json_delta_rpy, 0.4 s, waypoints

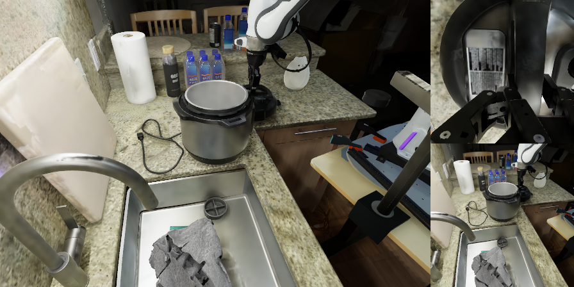R 316 -511 95, -1 2 -100, 38 92 2, 30. Camera 852 241 555, -33 -69 -64, -90 43 -1

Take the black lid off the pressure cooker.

{"arm": {"position": {"x": 0.7, "y": 1.7, "z": -10.4}, "rotation": {"roll": -1.2, "pitch": -0.2, "yaw": 0.6}, "grip": 0.00}}
